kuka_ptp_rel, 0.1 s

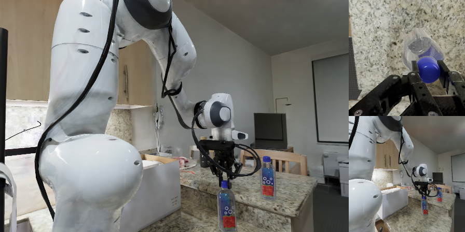R joints 1 3 0 -133 1 137 -1, 514 14 217, 0 0 -100, -4 100 0, 31. Camera -119 -338 465, 72 69 3, 69 -72 -4

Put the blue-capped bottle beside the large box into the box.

PTP_REL {A1 0.92, A2 -0.97, A3 0.97, A4 1.29, A5 0.03, A6 -2.25, A7 1.91}
GRIP(0.0)
